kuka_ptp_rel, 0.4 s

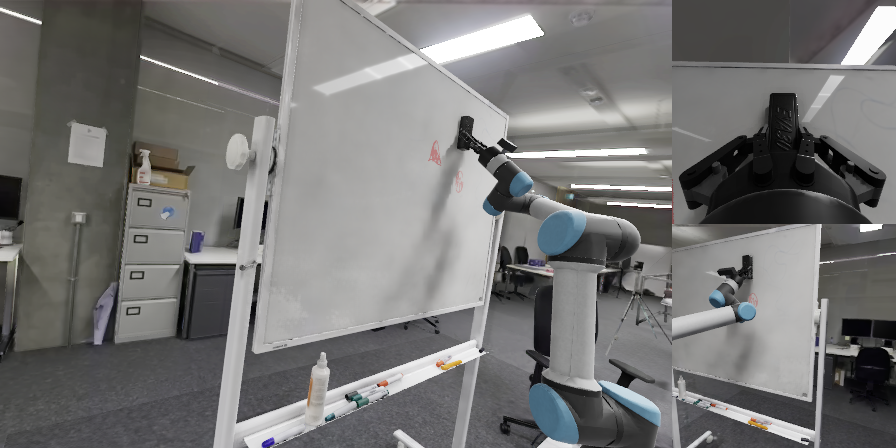R joints -214 -80 66 -212 -62 25, 586 -97 902, 78 3 63, 4 -100 0, 42. Camera -119 1051 568, 78 -63 -6, -61 -78 15

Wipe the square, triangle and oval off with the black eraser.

PTP_REL {A1 1.88, A2 -0.81, A3 1.05, A4 0.37, A5 -1.35, A6 -1.44}
GRIP(1.6)
